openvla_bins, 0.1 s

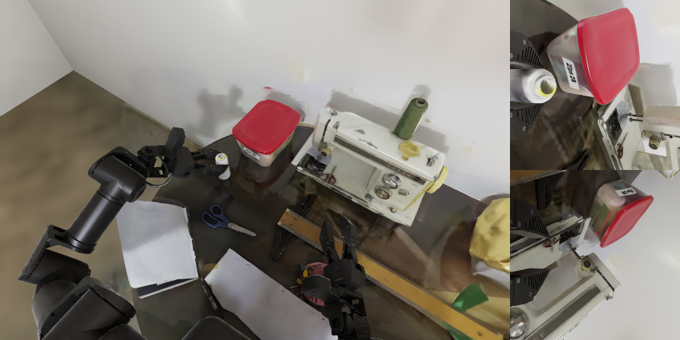R 218 141 783, 3 -76 65, 65 -48 -59, 40. L -108 -26 959, 78 -1 63, 41 76 -50, 41. Camera 899, -1 -54 -84

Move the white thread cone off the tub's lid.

121 121 135 128 133 120 95 119 127 131 128 128 128 66
